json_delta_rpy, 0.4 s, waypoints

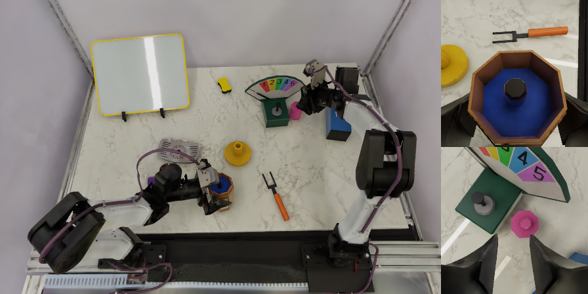R 488 -248 128, 65 51 -56, 63 -78 2, 38. L 182 27 97, 24 -94 -26, -97 -24 -2, 85. Camera -165 11 963, 50 3 -87, 0 -100 -3

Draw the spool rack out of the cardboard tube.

{"right": {"position": {"x": -35.4, "y": 27.4, "z": 13.0}, "rotation": {"roll": 2.5, "pitch": -2.4, "yaw": 1.3}}, "left": {"position": {"x": -2.9, "y": 3.1, "z": -3.6}, "rotation": {"roll": 1.6, "pitch": 1.1, "yaw": -0.5}, "grip": 1.00}}
